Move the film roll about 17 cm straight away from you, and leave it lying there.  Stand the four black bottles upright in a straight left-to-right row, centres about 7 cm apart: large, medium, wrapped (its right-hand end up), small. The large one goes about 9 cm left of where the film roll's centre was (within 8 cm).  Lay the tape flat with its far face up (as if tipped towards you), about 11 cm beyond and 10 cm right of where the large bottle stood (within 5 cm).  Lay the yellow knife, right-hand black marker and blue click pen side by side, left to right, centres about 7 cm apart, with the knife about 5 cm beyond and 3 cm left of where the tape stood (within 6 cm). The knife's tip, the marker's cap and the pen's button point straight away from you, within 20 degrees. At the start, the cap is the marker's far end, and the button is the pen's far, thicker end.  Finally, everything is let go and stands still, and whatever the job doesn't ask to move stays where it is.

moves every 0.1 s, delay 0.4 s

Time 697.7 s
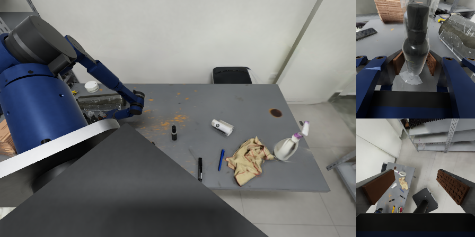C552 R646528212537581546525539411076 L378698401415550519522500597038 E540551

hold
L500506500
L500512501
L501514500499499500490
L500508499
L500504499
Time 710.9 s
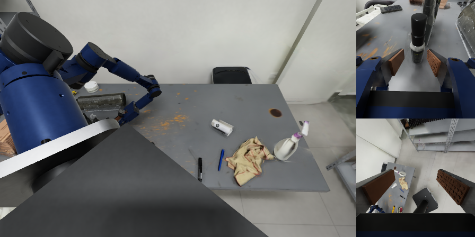C552 R646528212537581546525539411076 L405701399422561485481500598046 E540551

L511492502
L511491502
L507494502
L503498501
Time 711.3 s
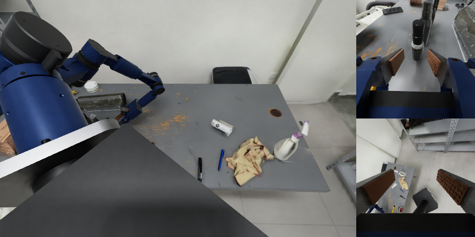C552 R646528212537581546525539411076 L410697400422561485481500598046 E540551

hold
hold
hold
L500500498499500500500
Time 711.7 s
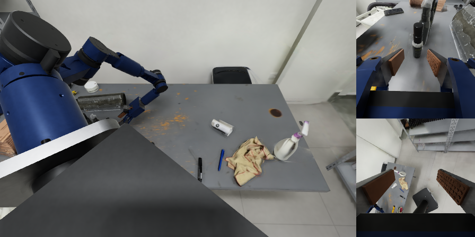C552 R646528212537581546525539411076 L413695401422561485481500598046 E540551

L501502493496500499500
L503504486492500497500
L505506479489501495500
L506507473486501494500
L509507467482501493500
L511507464480501491500
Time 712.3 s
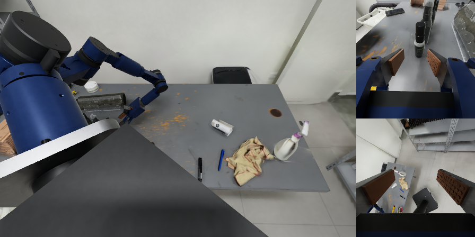C552 R646528212537581546525539411076 L414695397424562481481507598046 E540551

L513507461479501489500
L516506459479501487500
L519504457478501485500
L521502458478501484500
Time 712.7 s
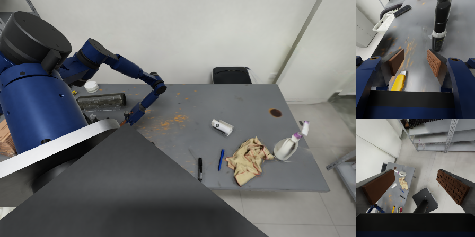C552 R646528212537581546525539411076 L418699384430563466486535593046 E540551

L524501459478501482500
L526499461479501480500
L527498463481500479500
L529496466482499478500
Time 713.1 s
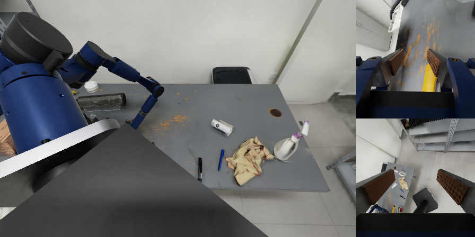C552 R646528212537581546525539411076 L427701365444562445500566575046 E540551

L529495470484499478500
L529494474486499479500
L528493478488498479500
L527493481490498480500
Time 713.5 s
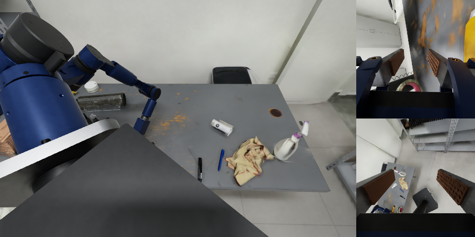C552 R646528212537581546525539411076 L439700348464557426526582551046 E540551

L524493485492498482500
L522494489493498483500
L518494492495498486500
L514495494496498489500
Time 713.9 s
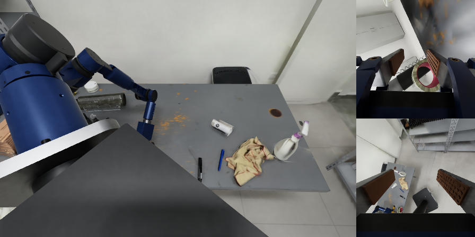C552 R646528212537581546525539411076 L452697338484551415552577536046 E540551

L510496496497499492500
L505499498499499496500
L502500499
hold
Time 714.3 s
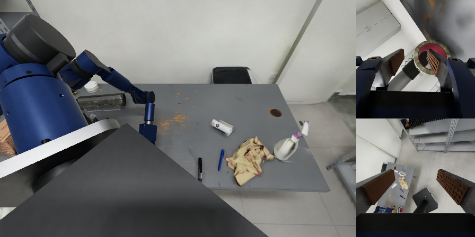C552 R646528212537581546525539411076 L461694334497545411568567531046 E540551

hold
hold
hold
L500500498500495500500
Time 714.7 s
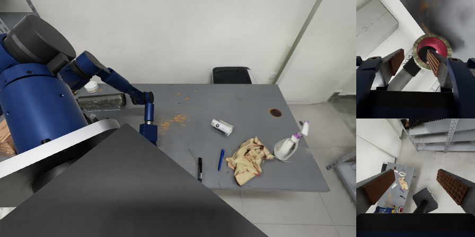C552 R645528212537581546525539411076 L462694334499544410570565531046 E540551

L500500496500491500500
L498500495500490500500
L499500495500490500500
L499501491500495500500
L499503488
L500504488
L500504488
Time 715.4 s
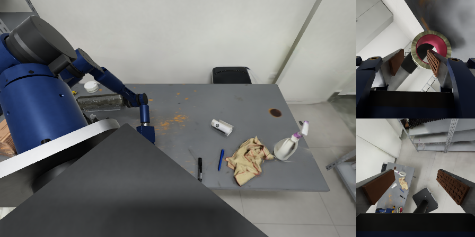C552 R646528212537581546525539411076 L463694331513544411565564541046 E540551

L501505487
L502506488
L502506488
L501505488
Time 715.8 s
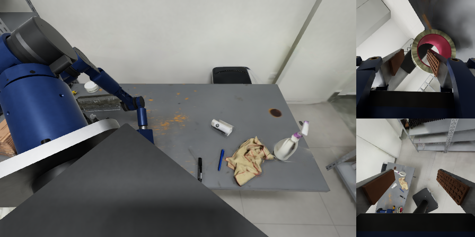C552 R645528212537581546525539411076 L463696327514545412565564542046 E540551

L501503492
L501502496
L501502496
L500501497500499500460
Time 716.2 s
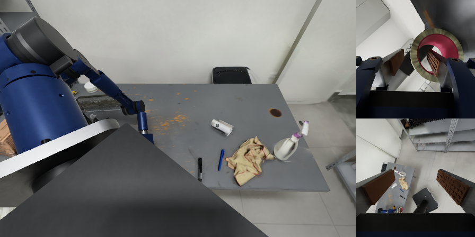C552 R645528212537581546525539411076 L463699322514545412565564542046 E540551

L500500499500500500460
L499500500500500500467
L500500500500500501482
L500500500500500501482
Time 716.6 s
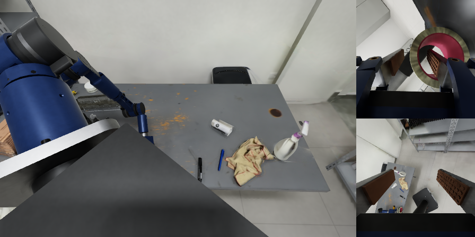C552 R645528212537581546525539411076 L464699320514544411564564542034 E540551

L500500500500500500482
L499494500
L500488500
L500486500
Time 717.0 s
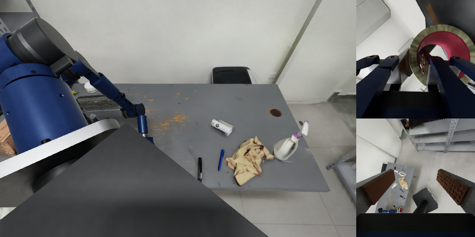C552 R645528212537581546525539411076 L464699319514544411564564542019 E540551

L500486500
L500486501
L499485501
L499487501
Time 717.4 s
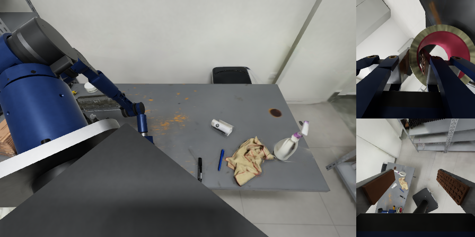C552 R645528212537581546525539411076 L464696319514544411564564542019 E540551

L500494501
hold
hold
hold
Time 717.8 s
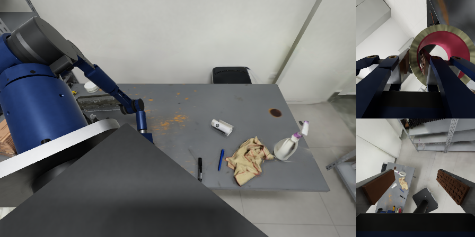C552 R645528212537581546525539411076 L464690319514544411564564542019 E540551

hold
L501498501501504501490
L502496502502508503490
L504496505504512504490
L505496510506515505490
L506496517508516506490
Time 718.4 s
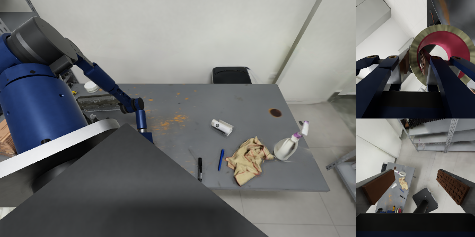C552 R646528212537581546525539411076 L463689320511545411565564541019 E540551

L506497525512517506490
L509497534516518507490
L512496544519518508490
L517495553522516507490
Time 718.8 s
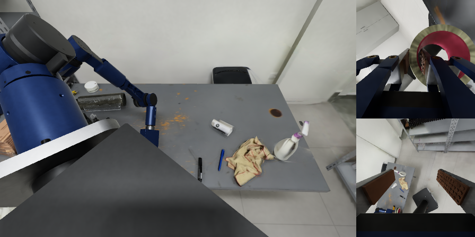C552 R646528212537581546525539411076 L464687324488552415566567532019 E540551

L522491560525514506490
L526487564526512505490
L530483564527509503490
L531479561526507502490
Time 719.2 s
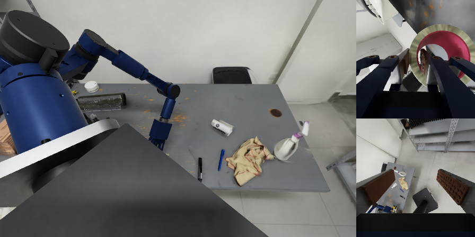C552 R646528212537581546525539411076 L468686343461570440566567535019 E540551

L530476555523505500490
L528477545520504499490
L521481533515502499490
L513489518508501499490
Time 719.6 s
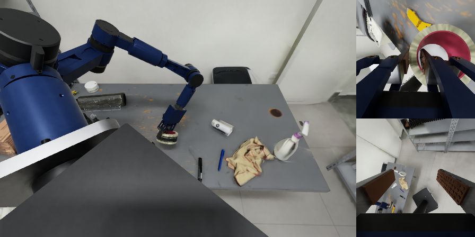C552 R646528212537581546525539411076 L480679371449584479568554550019 E540551

L505496506
hold
hold
hold
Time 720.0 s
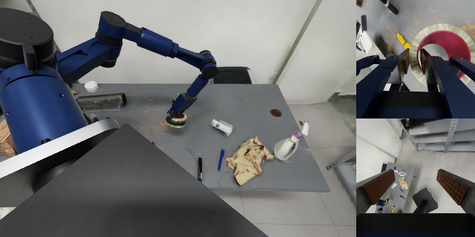C552 R646528212537581546525539411076 L488671385450587500570541558019 E540551

hold
L500504504502500500490
L502517513507501500490
L504531522512501499490
L505540528516502497490
L508545531518504496490
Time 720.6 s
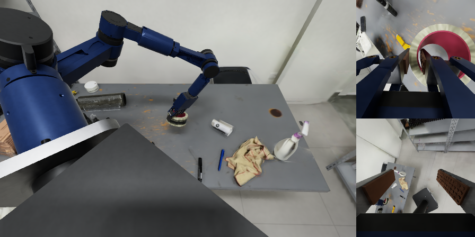C552 R646528212537581546525539411076 L489672386450587501571539559019 E540551

L510545528517505496490
L512541522516506495490
L513535517513506494490
L511526510509505495490
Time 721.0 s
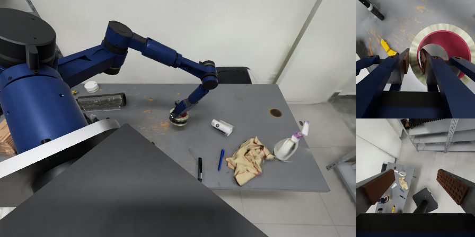C552 R646528212537581546525539411076 L492688399455586524574521564018 E540551

L506515504505503498490
L502506500
hold
hold
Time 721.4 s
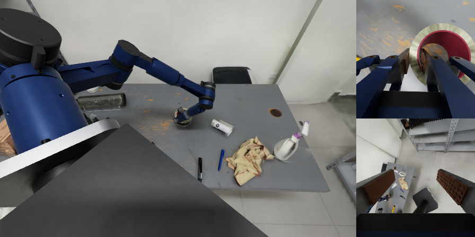C552 R646528212537581546525539411076 L498703408465582545580501560018 E540551

hold
hold
L500506501
L500512501
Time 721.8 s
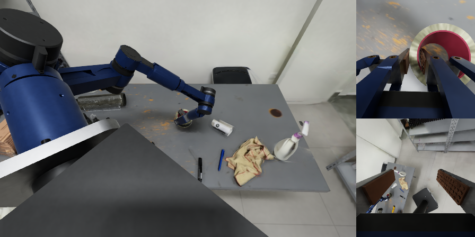C552 R646528212537581546525539411076 L498705408465582546581501559018 E540551

L500510500
L500507500
L499505500
L499504499
L500503500
L500501500500500499517
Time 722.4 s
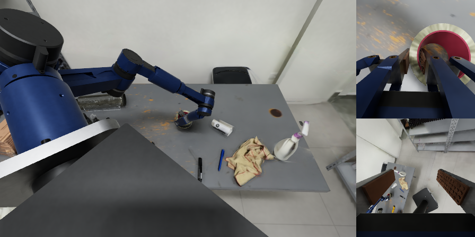C552 R646528212537581546525539411076 L498709409466582546580500559018 E540551

L500500500500500499517
L500500499500500500515
hold
hold
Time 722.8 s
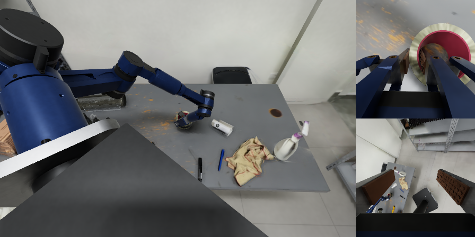C552 R646528212537581546525539411076 L499710408466582546581500559019 E540551

hold
hold
L502495497
L504490495
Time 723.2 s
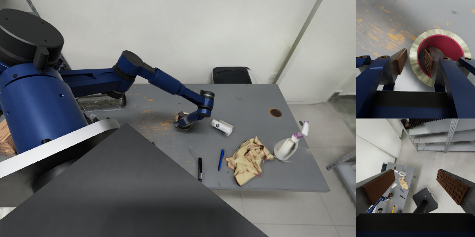C552 R646528212537581546525539411076 L499710408466582546581500559033 E540551

L505489494
L505489494
L506488494
L504491496
L503491497
L503488497
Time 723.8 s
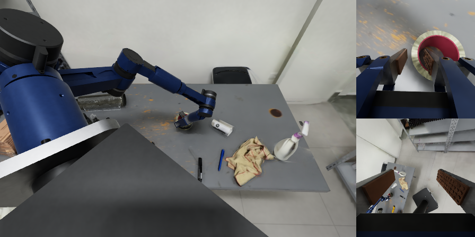C552 R646528212537581546525539411076 L500706406466582546581500559033 E540551

L503487497
L503488497
L502487499
L500486500
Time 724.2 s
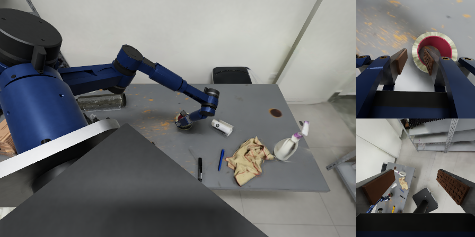C552 R646528212537581546525539411076 L501701404466582546581500559033 E540551

L500490501
L501496501
hold
hold
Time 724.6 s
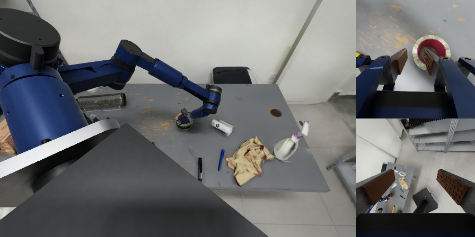C552 R646528212537581546525539411076 L502696403466582546581500559033 E540551

hold
L504501497499502500500
L514506488495507500500
L528512475491513500500
L540515464489518500500
L548516454488523499500
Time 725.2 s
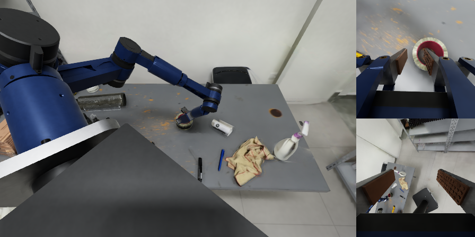C552 R646528212537581546525539411076 L502695403466582546581500559033 E540551

L553516446487526499500
L554515440486528498500
L554512437487528497500
L550508439489527497500
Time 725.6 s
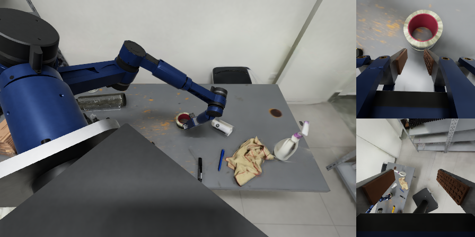C552 R646528212537581546525539411076 L519701388479589540594508533033 E540551

L544505442491525496500
L536502450493521496500
L526500462495516497500
L515500478497509498500
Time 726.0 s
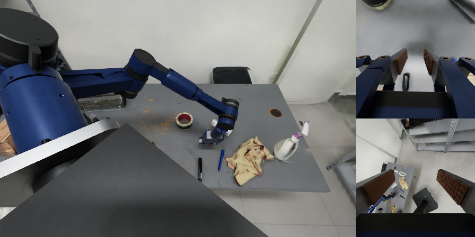C552 R646528212537581546525539411076 L542707362497596526599507488033 E540551

L505500492
hold
hold
hold
